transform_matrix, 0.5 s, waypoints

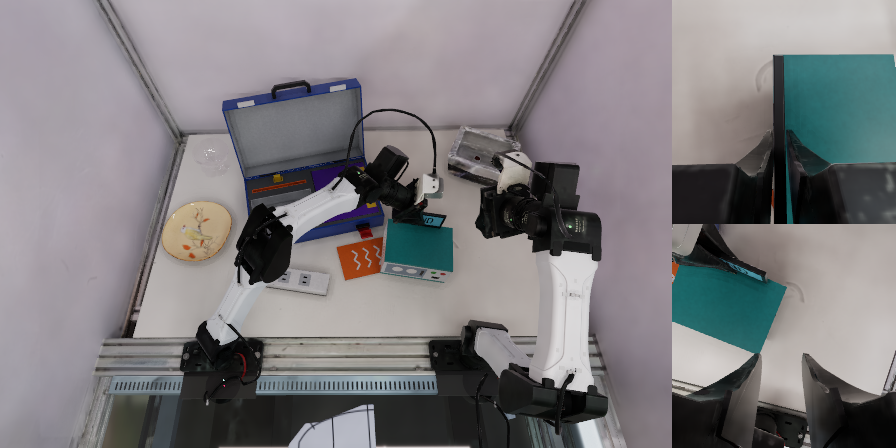R 220 -302 284, 67 19 -72, 26 -97 -1, 30. L 309 -197 140, -13 -84 -52, -99 14 2, 7. Camera -179 -3 962, 50 3 -86, 0 -100 -3
right matrix: 0.693 0.258 0.673 0.220 0.179 -0.966 0.186 -0.302 0.698 -0.009 -0.716 0.284; gripper: 0.030
left matrix: -0.057 -0.990 -0.133 0.309 -0.520 0.143 -0.842 -0.197 0.852 0.021 -0.523 0.140; gripper: 0.007

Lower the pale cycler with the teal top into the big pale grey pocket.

right matrix: 0.692 0.258 0.674 0.220 0.179 -0.966 0.186 -0.302 0.699 -0.008 -0.715 0.284
left matrix: -0.073 -0.991 -0.114 0.305 -0.471 0.135 -0.872 -0.164 0.879 -0.010 -0.477 0.231; gripper: 0.000
